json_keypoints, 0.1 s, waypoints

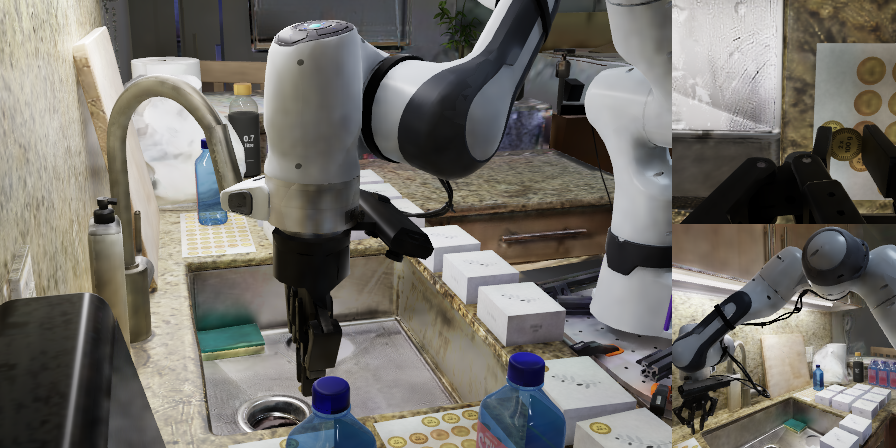R 634 169 77, 2 -1 -100, 15 99 -1, 18. Camera 875 772 459, -39 -87 -32, -91 41 0
{"arm": {"points": [631.7, 170.8, 196.5, 630.8, 150.6, 76.7, 636.7, 188.4, 76.4]}}

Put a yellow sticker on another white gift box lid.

{"arm": {"points": [626.4, 169.4, 202.1, 624.7, 155.3, 82.0, 629.2, 184.3, 82.1]}}
